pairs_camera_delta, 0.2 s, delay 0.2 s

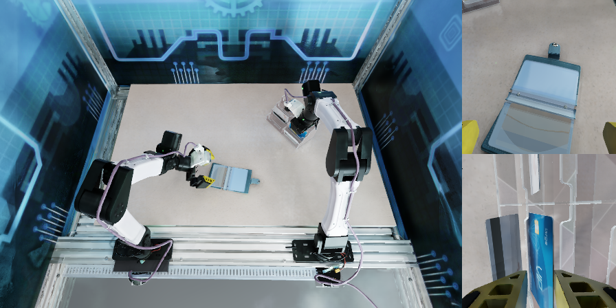R 279 -107 1068, -4 26 96, 79 -59 20, 19. L -71 55 967, 86 20 46, 7 86 -50, 93. Camera 953, -1 -50 -87

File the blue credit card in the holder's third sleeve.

R: position x=+0 y=+0 z=+0 grip=-19 | L: position x=+0 y=+0 z=+0 grip=+1
